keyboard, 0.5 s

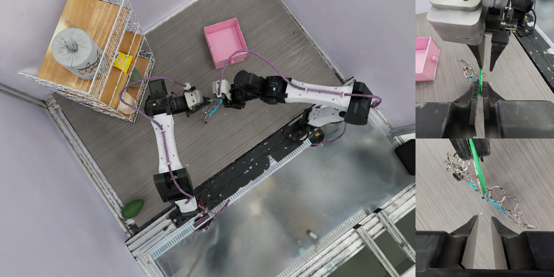R 68 1034 261, -72 70 -4, -3 3 100, 23. L -5 965 250, 93 24 27, 27 1 -96, 3. Camera 1181, 0 99 11, 100 0 0

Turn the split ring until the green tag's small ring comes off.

R> d2 f5 w2 k3 q6 j15 L> d2 w1 x3
